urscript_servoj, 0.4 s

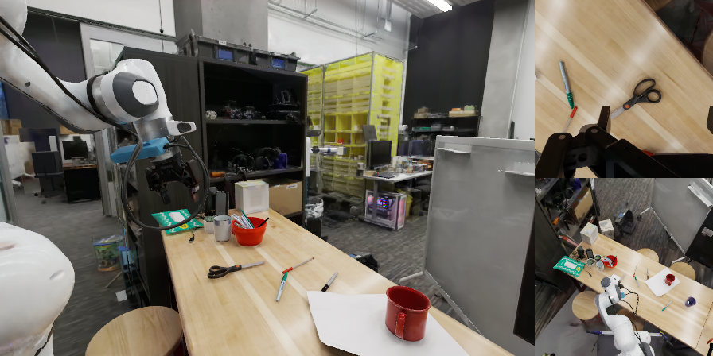R joints 7 -34 17 -149 -3 124 9, 379 127 270, 18 -15 -97, -21 96 -18, 88. Camera -38 -409 460, 82 54 -19, 55 -84 0
servoj([0.1141, -0.6010, 0.2953, -2.6053, -0.0514, 2.1624, 0.1592])
rq_move(0)

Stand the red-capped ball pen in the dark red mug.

servoj([0.0355, -0.4282, 0.2577, -2.4961, -0.0701, 2.1847, 0.1557])
rq_move(38)
